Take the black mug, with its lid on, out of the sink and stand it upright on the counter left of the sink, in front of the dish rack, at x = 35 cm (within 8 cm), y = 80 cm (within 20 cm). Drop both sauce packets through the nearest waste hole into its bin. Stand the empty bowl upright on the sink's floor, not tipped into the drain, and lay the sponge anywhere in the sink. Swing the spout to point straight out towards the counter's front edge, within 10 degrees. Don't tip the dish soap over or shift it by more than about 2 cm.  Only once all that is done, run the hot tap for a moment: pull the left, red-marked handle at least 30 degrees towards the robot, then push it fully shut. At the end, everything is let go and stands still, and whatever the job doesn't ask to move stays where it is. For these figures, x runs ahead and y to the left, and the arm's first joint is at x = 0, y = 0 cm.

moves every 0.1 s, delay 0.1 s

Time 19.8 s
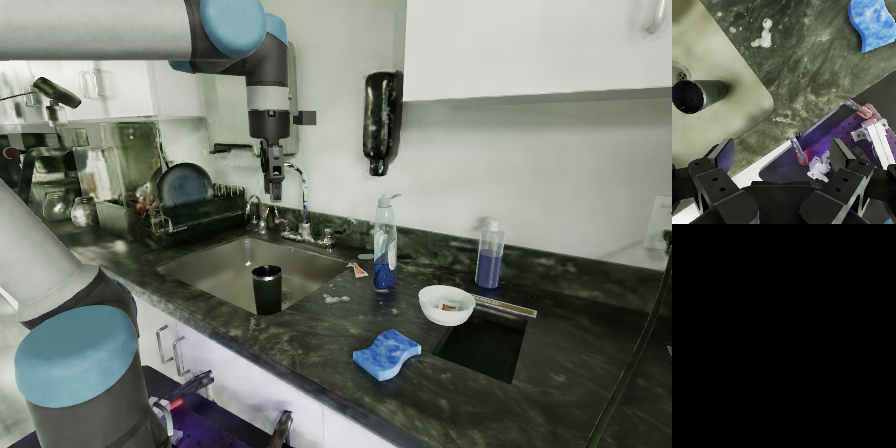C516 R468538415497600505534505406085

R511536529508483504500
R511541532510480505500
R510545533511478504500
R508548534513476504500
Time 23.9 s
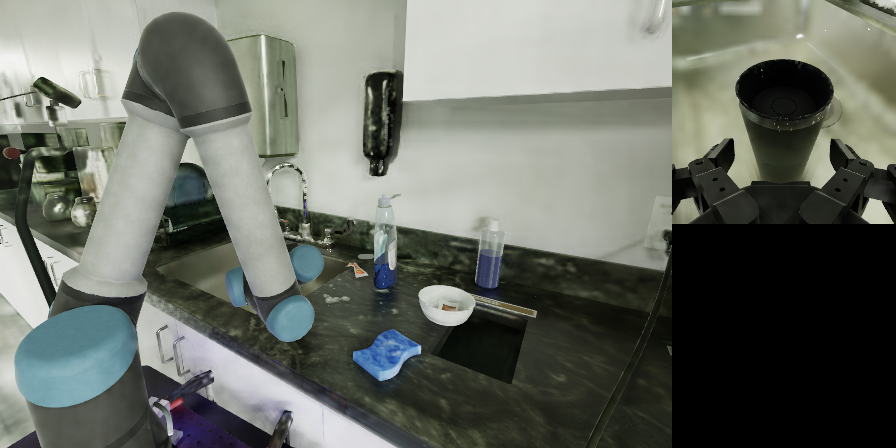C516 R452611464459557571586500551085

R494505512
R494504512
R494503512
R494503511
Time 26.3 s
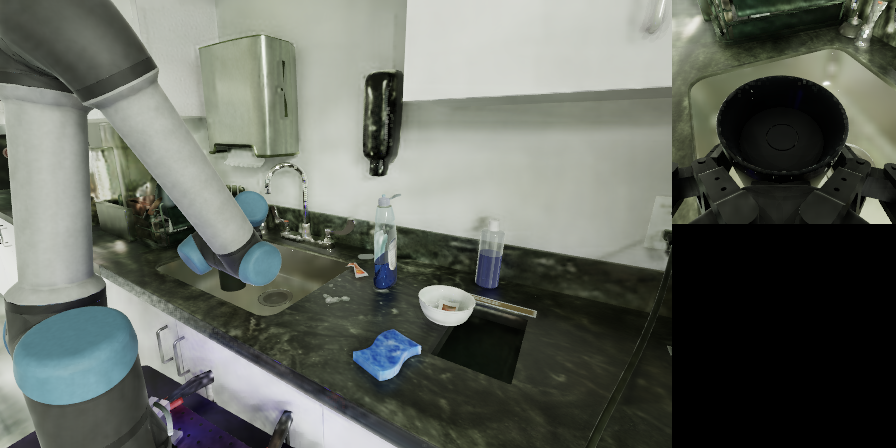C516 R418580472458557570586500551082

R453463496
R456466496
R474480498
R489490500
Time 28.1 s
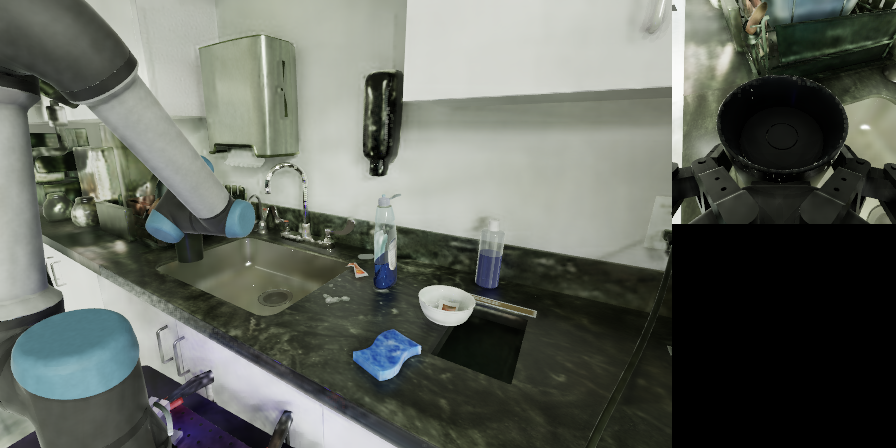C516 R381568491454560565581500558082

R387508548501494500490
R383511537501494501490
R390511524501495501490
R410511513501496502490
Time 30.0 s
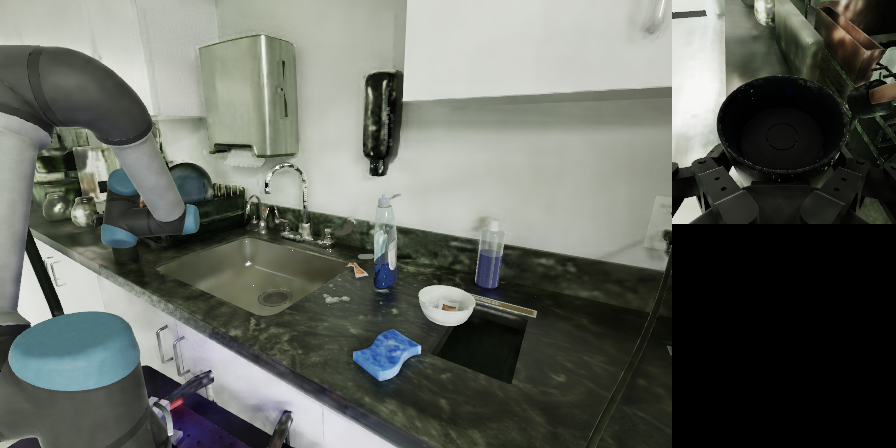C516 R325575508446557562576500565084

R500503499
R509494489
R518484478
R529473469
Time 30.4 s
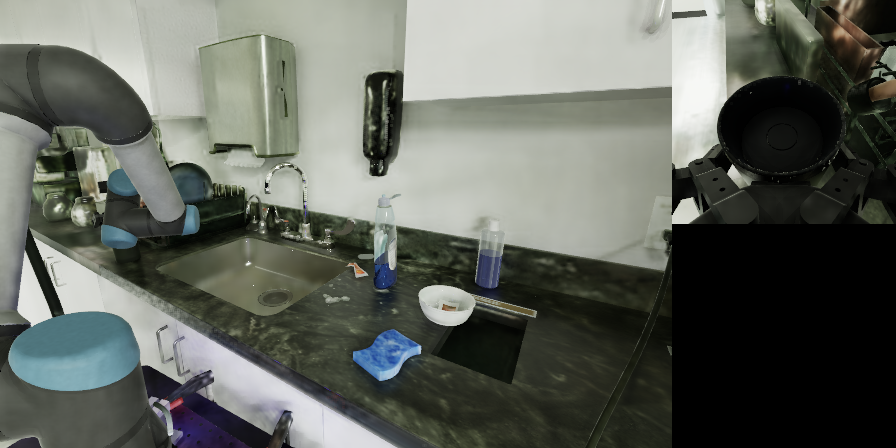C516 R328574505446557562576500565085

R532469469500501500500
R535469486501506500500
R535471503502511500500
R523483509502509500500
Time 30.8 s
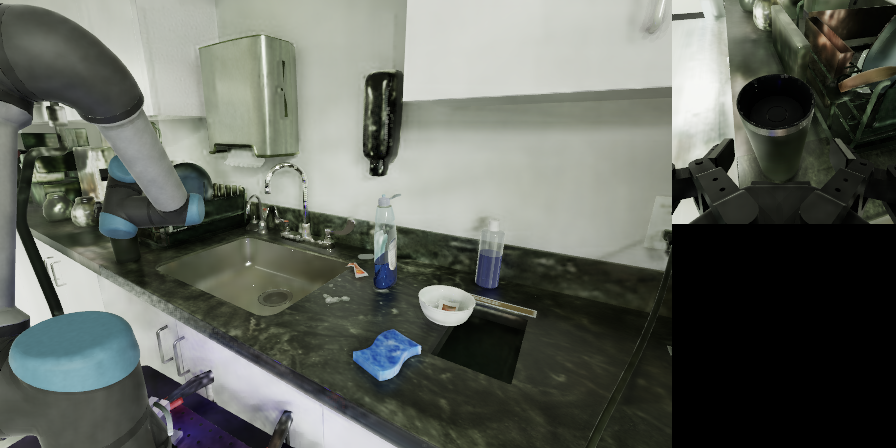C516 R340563499450557566580500560085

R511492504501504500500
R501498500
hold
R501498500
R501498500
hold
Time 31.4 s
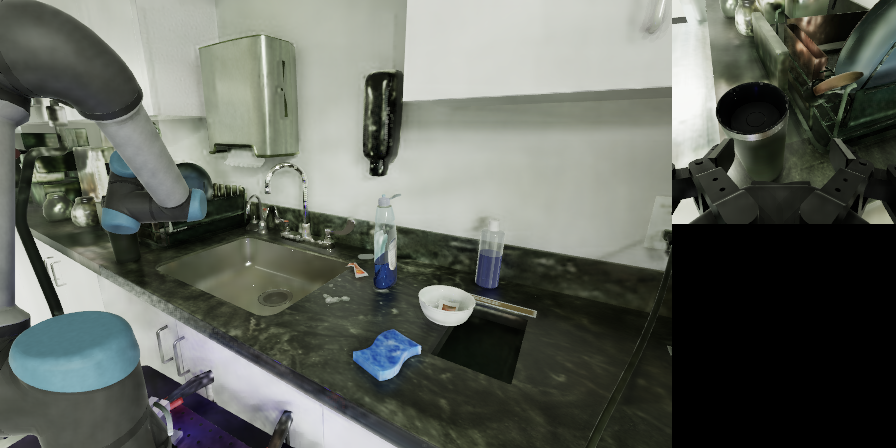C516 R342561500453556568582499558085

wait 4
R512499508501503500500
R543495528502514500500
R588490552504528499500
R630483565506541499500
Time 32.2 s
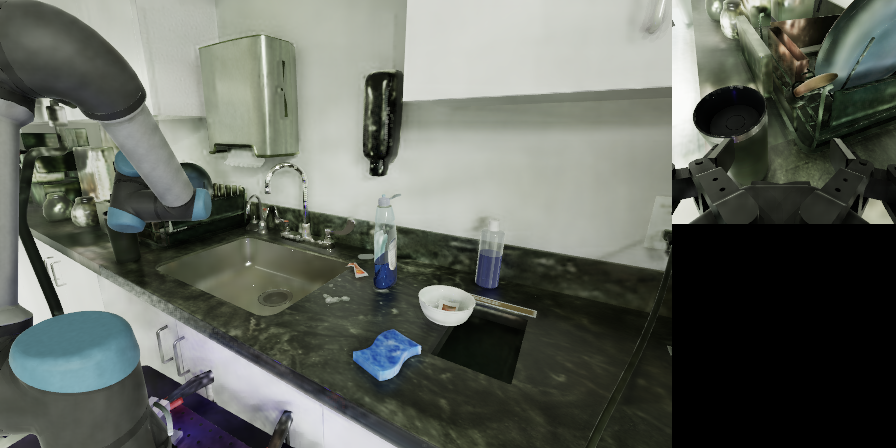C516 R356559508464555576590498544085

R594488544505529500500
R608484537507533501500
R625480531509538502500
R610483526508533501500
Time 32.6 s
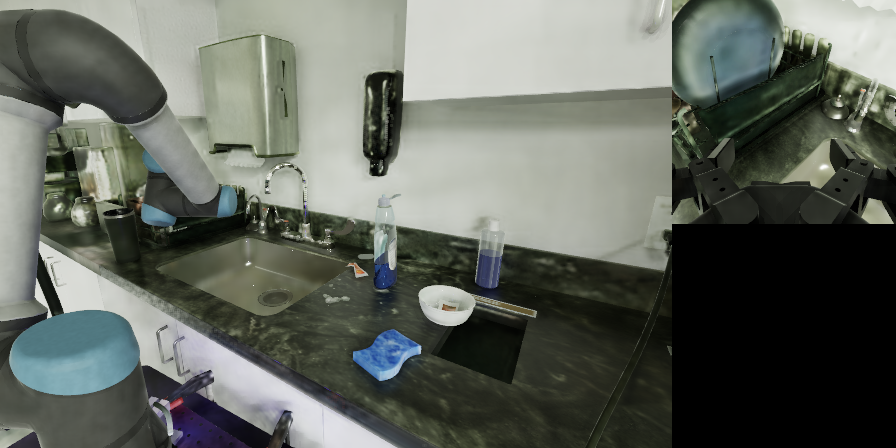C516 R400552524503547588600496499085

R599483513508528501500
R589484505508525501500
R590484503508526502500
R540494501504512501500
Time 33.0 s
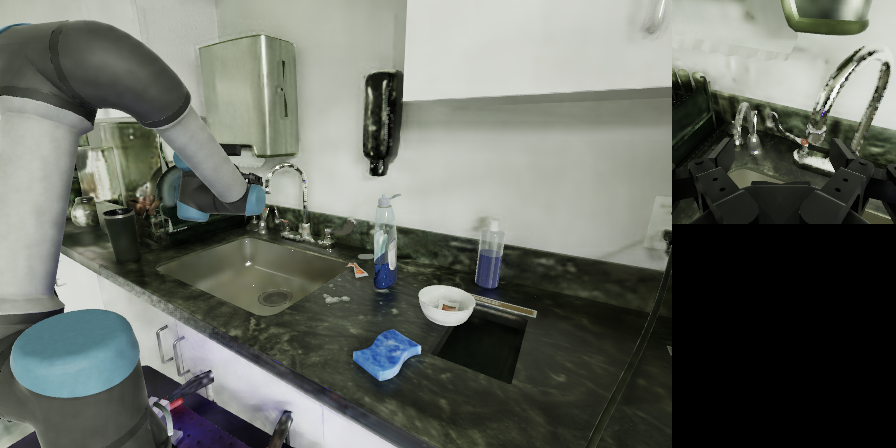C516 R435545527533538586593499464085

R510500501
R500502502
R500502501
R500502501
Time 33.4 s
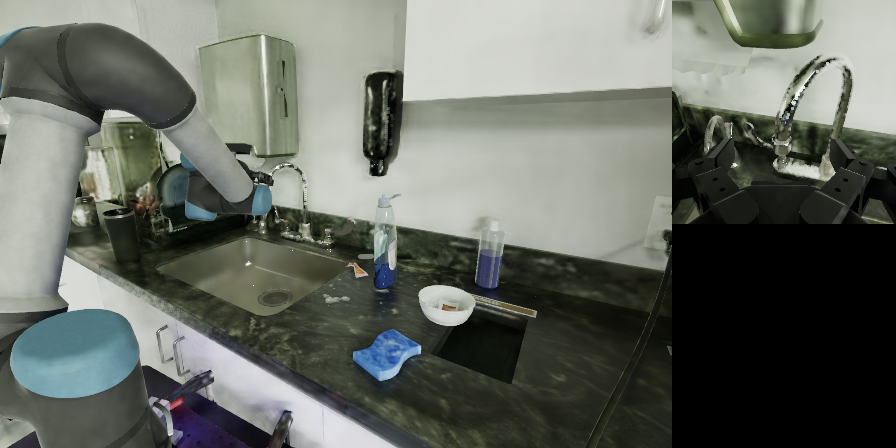C516 R437545527535537586593500462085

R500502501
R500502501
hold
hold
hold
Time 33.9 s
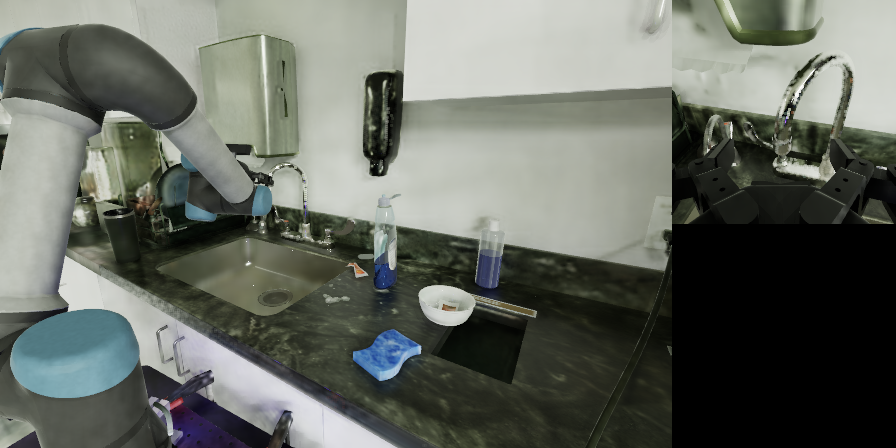C516 R437545527535537586593500462085

hold
R502502505500500500460
R503503509500500500460
R505505511500500500460
R505505511500500500475
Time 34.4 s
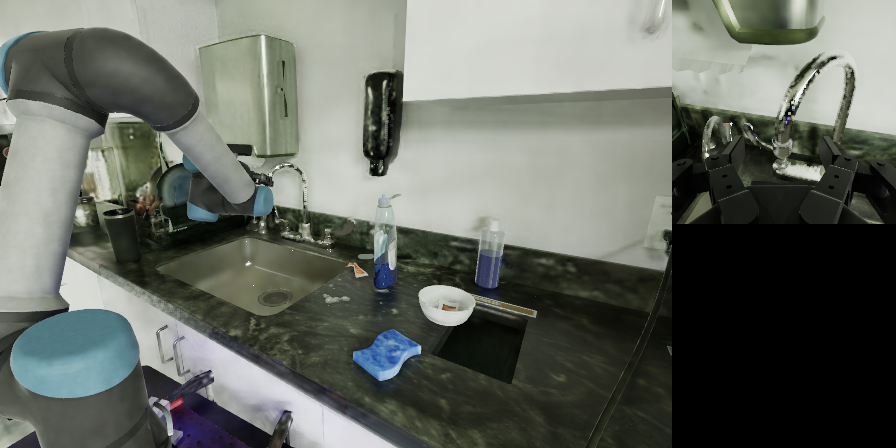C516 R438546530535537586593500462051

R506506511499500500491
R506505512
R506505512
R506505512
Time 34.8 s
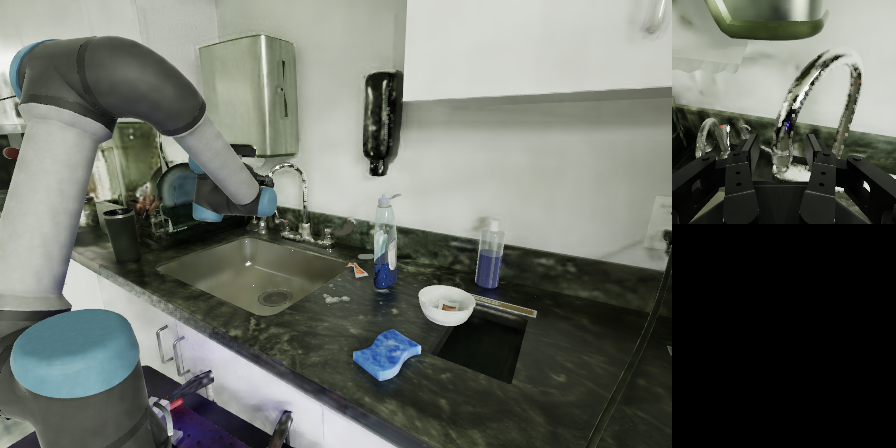C516 R440548534535538586592500462042

R506506511
R507506510
R509505505
R511503500
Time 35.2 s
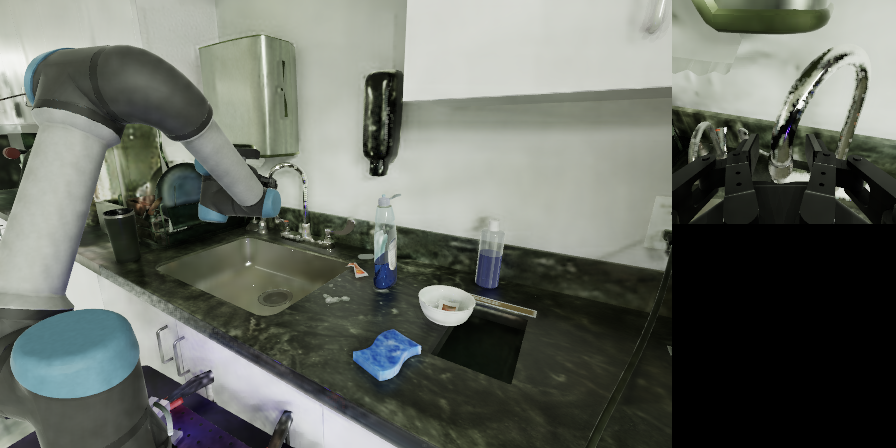C516 R442550537535538586592500462042

R511502494
R510501491
R509500488
R511499488
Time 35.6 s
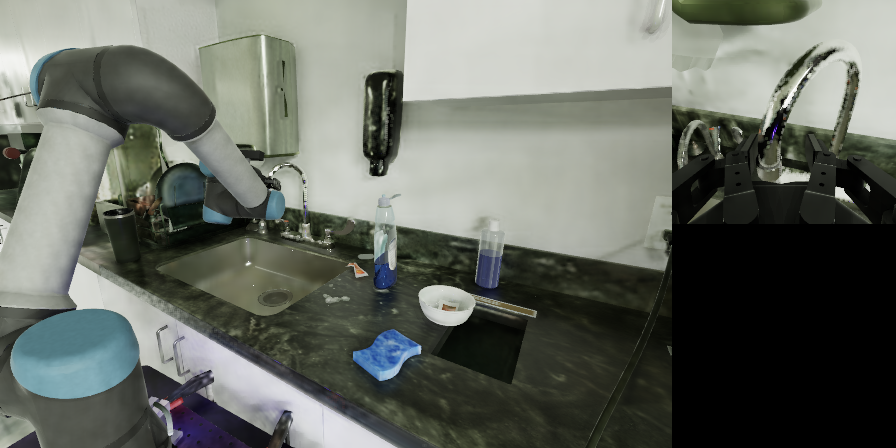C516 R445551535535538586593500462043

R511499487
R511498487
R510498487
R511498487
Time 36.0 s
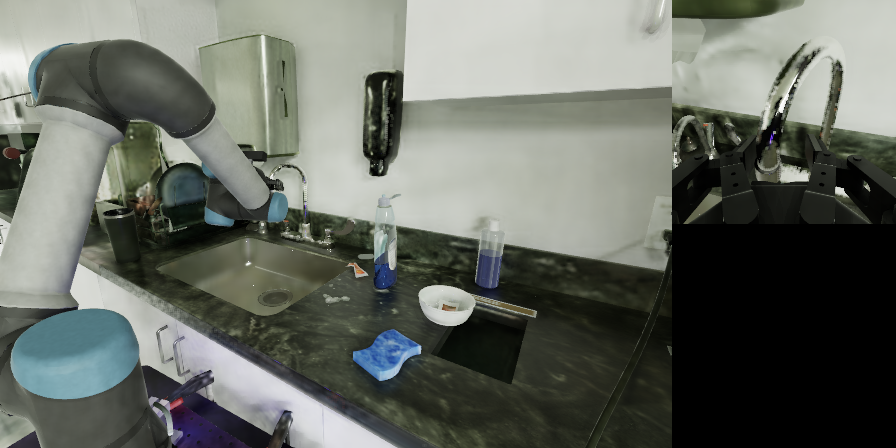C516 R448551531535538586593500462043

R511498487
R511498487
R511498488
R511498488
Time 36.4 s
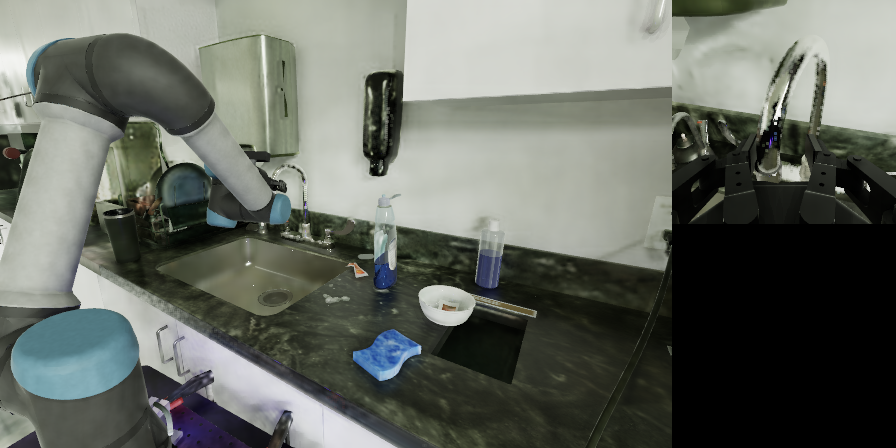C516 R451551527535538586593500462043

R512498489
R512498489
R512498489
R512498489
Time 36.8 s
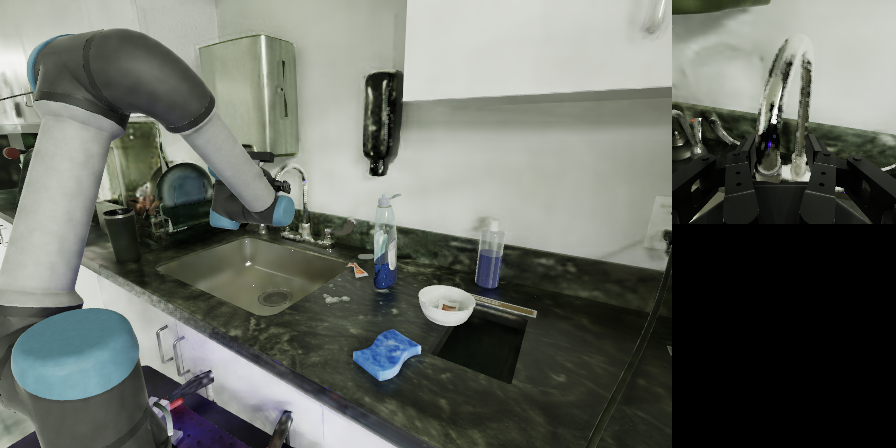C516 R455551524535538586593500462043

R508498492
R504498496
R493489485
R486479473
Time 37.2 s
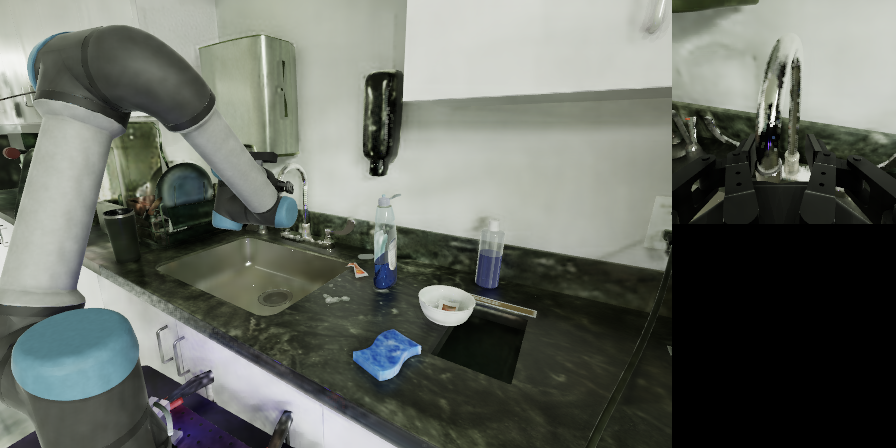C516 R457551522535538586593500462042

R493468464497498500500
R506464465493496500500
R527465471488494500500
R538468478485493500500
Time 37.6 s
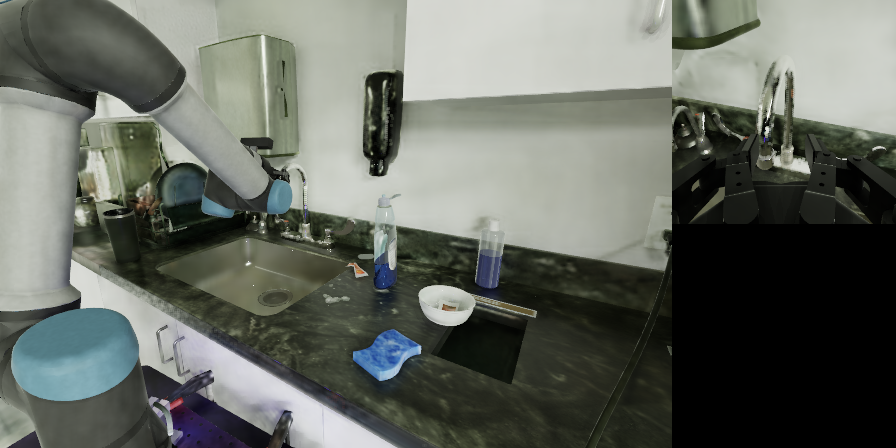C516 R457539510532545584594497466042

R544472485485492501500
R540472486487493500500
R524482491493496500500
R510490495497498499500
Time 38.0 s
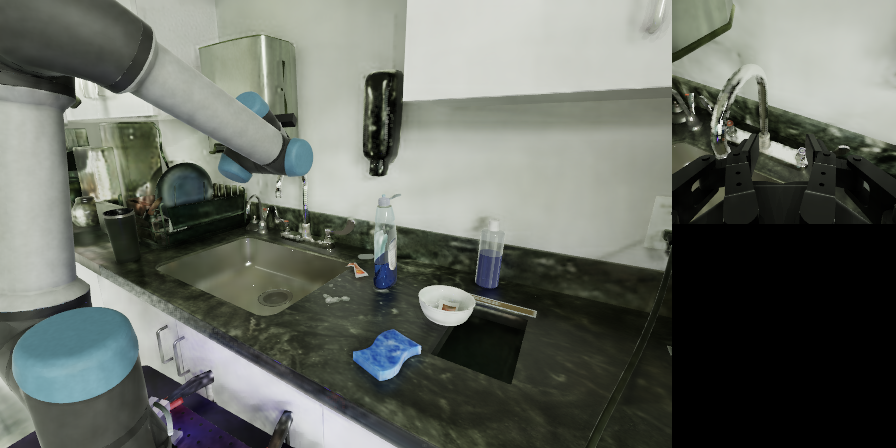C516 R472530505524559577597493475042

R500498499
R500498499
R500498499
R500498499
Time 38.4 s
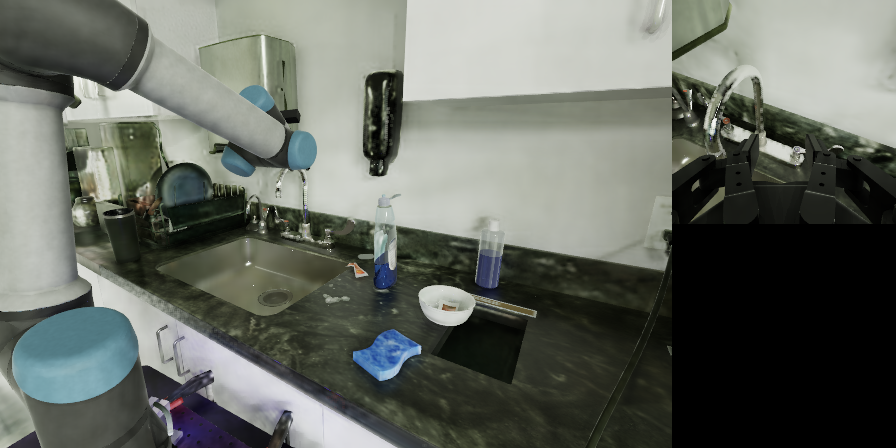C516 R472530505524559577597493475042

hold
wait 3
R503503500498500500500
R512513500494500499500
R525528499488499497500
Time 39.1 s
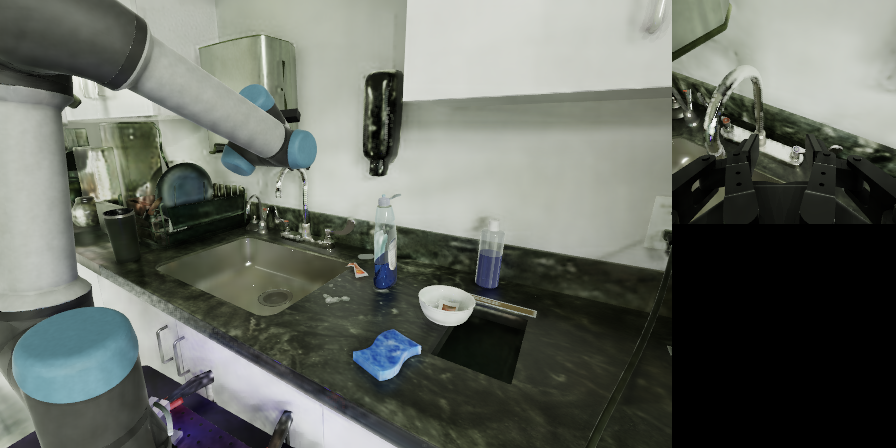C516 R473531505524560576597492476042

R537544497482497496500
R546555493476495496500
R551563488472493497500
R552568481470490498500
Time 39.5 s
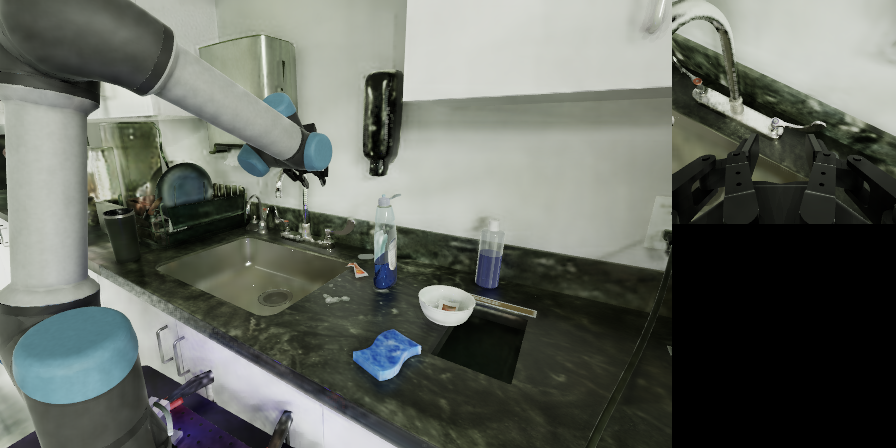C516 R488549502524578558597482485042

R551571474469488500500
R547569468469486503500
R542565464470485505500
R536558462473484507500
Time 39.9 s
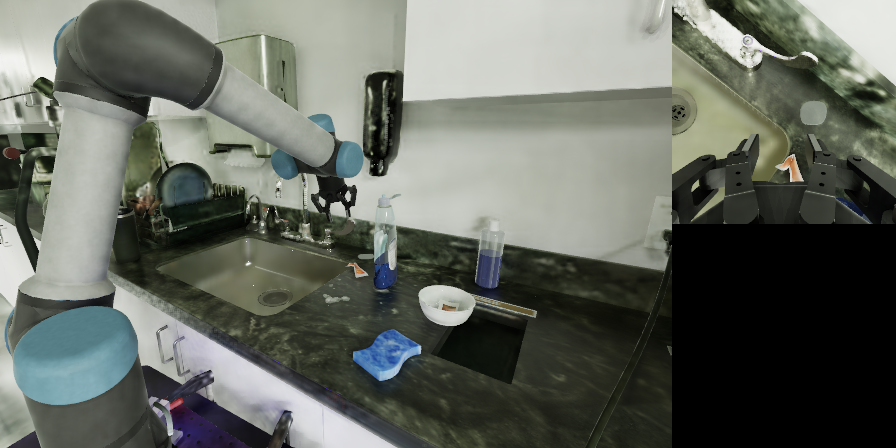C516 R505573491514595527598483509042

R529550463477485508500
R523540467481487508500
R516529474486490507500
R510518483491494504500
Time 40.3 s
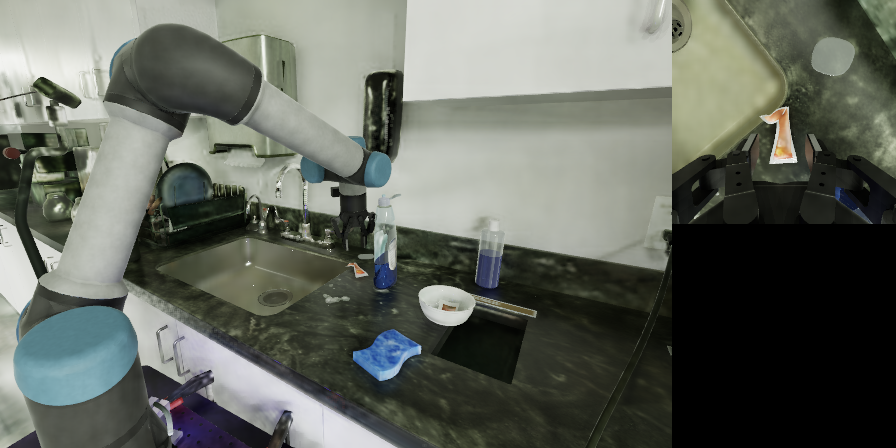C516 R514588479502600503596497528042

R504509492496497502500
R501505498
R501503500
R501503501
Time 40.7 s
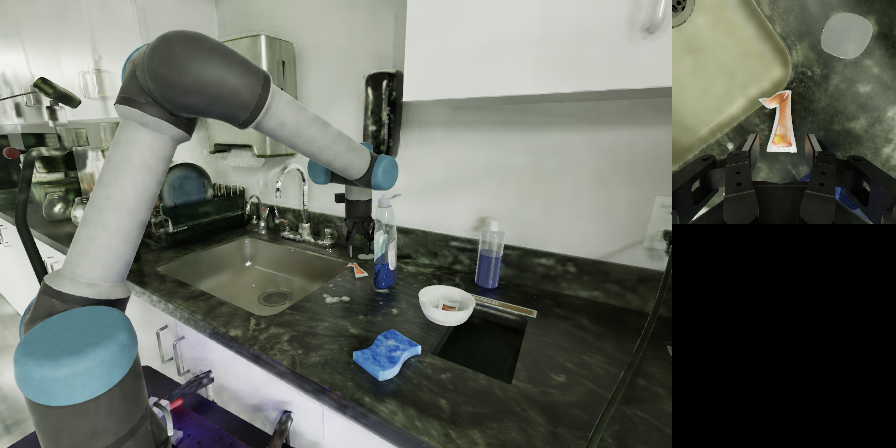C516 R515590477500600500595500531042

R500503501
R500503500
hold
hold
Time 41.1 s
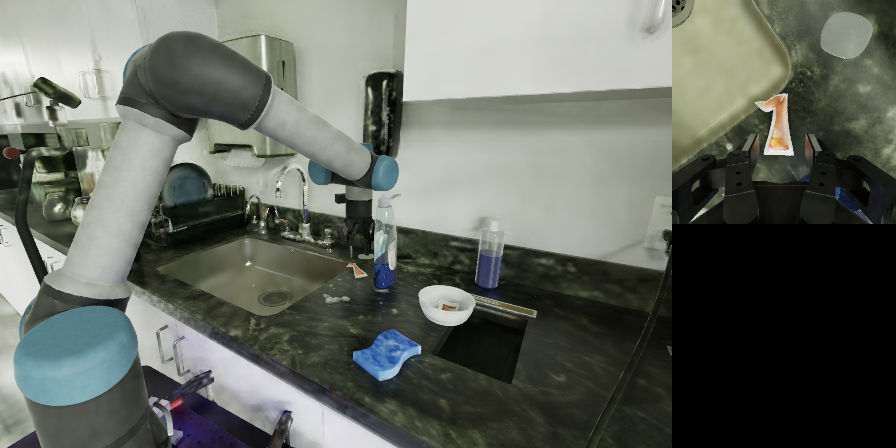C516 R515590477500600500595500531042

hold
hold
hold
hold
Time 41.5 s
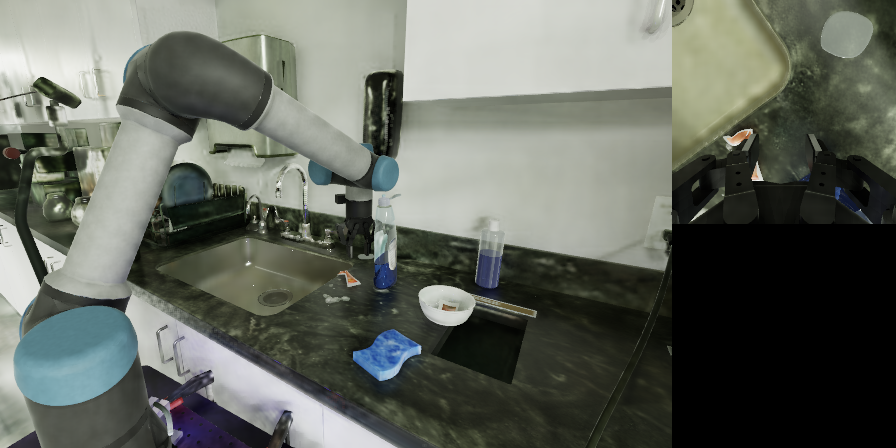C516 R515590477500600500595500531042

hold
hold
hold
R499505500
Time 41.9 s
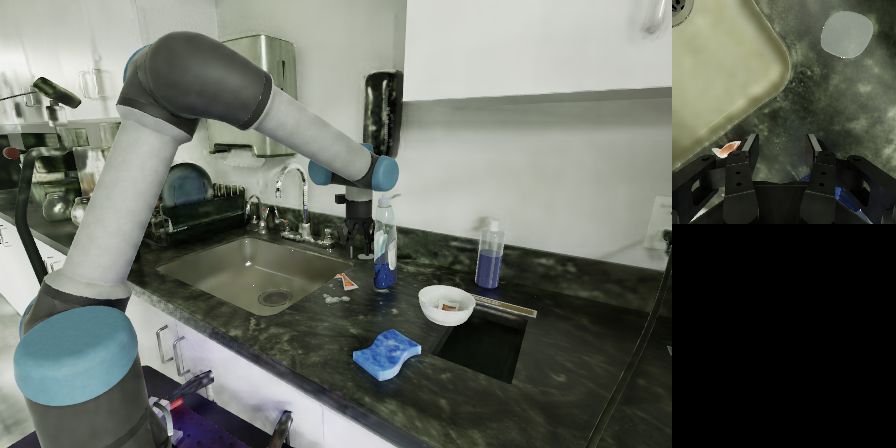C516 R515590477500600500595500531042

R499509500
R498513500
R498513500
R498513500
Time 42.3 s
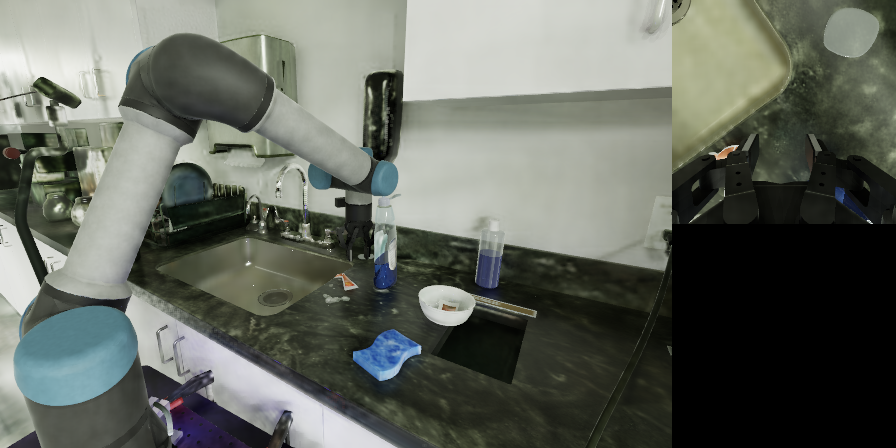C516 R514594477500600500595500531042

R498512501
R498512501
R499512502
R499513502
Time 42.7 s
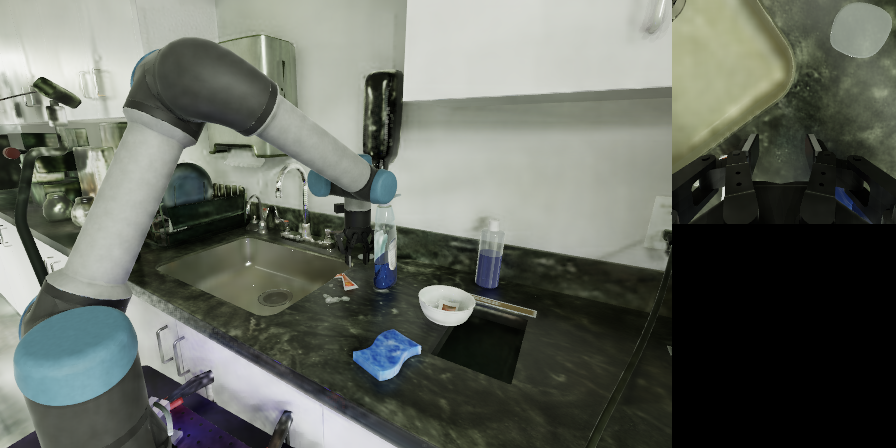C516 R514599477500600500595500531042

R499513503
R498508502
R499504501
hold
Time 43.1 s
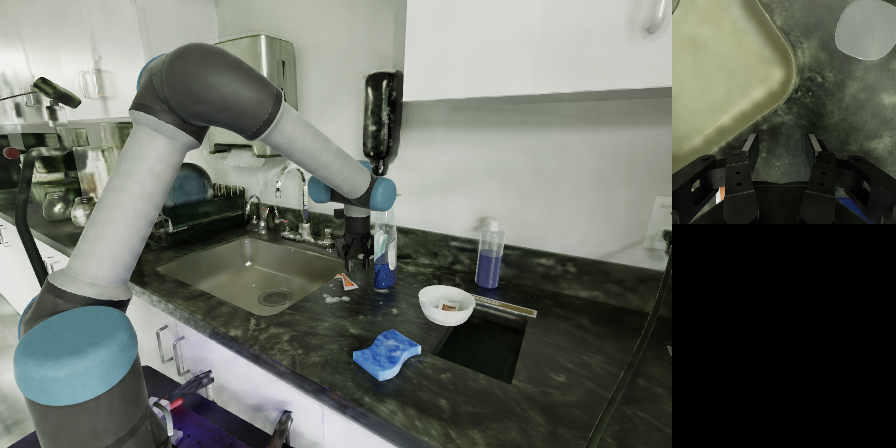C516 R514602478500600500595500531042

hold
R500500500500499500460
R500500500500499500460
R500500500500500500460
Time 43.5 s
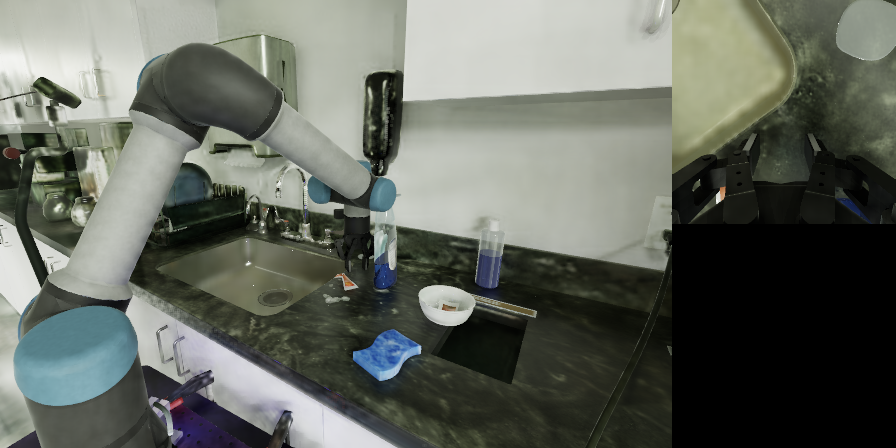C516 R514602478500600500595500532025

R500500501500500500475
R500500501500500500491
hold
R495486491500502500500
